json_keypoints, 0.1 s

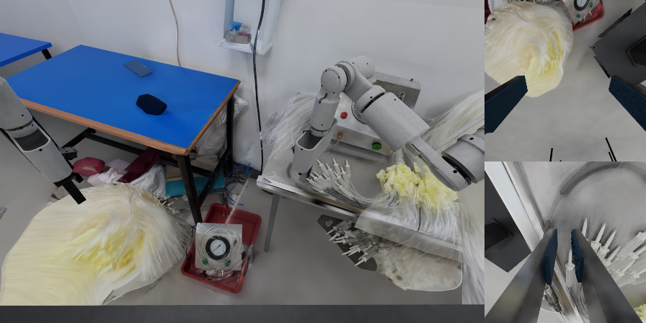R 519 -198 47, 0 -1 -100, 77 -64 0, 15. L 414 434 129, -4 1 -100, -64 -77 2, 94. Base. Camera 60 -1 601, 68 0 -73, 0 -100 0
{"right": {"points": [519.3, -196.9, 166.6, 505.8, -186.8, 46.5, 532.6, -209.0, 46.7]}, "left": {"points": [418.1, 432.3, 248.7, 377.1, 389.9, 129.7, 450.2, 477.3, 127.9]}, "base": [0.0, 0.0, 0.000]}

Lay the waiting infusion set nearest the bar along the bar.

{"right": {"points": [515.5, -203.5, 154.4, 502.6, -194.1, 34.3, 528.3, -215.6, 34.5]}, "left": {"points": [418.3, 432.1, 248.8, 377.3, 389.7, 129.8, 450.3, 477.2, 128.1]}}
